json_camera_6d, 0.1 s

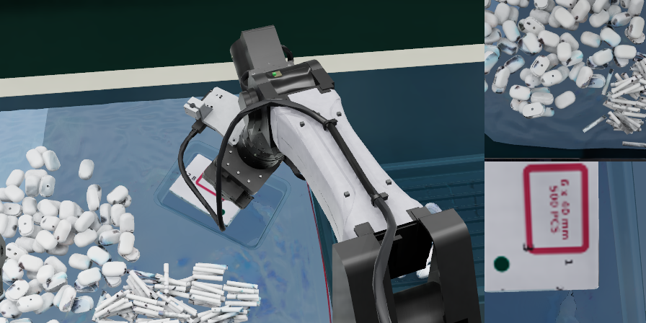R 1 11 821, -23 32 92, 59 -70 39, 87. L -260 82 524, -4 7 100, 100 -8 4, 94. Camera 805, 0 -51 -86
{"right": {"position": [0.001, 0.011, 0.821], "rotation": [-0.771, -0.636, 0.028, 0.594, -0.702, 0.393], "gripper": 0.087}, "left": {"position": [-0.260, 0.082, 0.524], "rotation": [-0.085, -0.994, 0.069, 0.996, -0.082, 0.043], "gripper": 0.094}}

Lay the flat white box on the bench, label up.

{"right": {"position": [-0.004, 0.015, 0.820], "rotation": [-0.783, -0.621, 0.033, 0.573, -0.702, 0.423], "gripper": 0.086}, "left": {"position": [-0.260, 0.082, 0.524], "rotation": [-0.085, -0.994, 0.069, 0.996, -0.082, 0.043], "gripper": 0.094}}
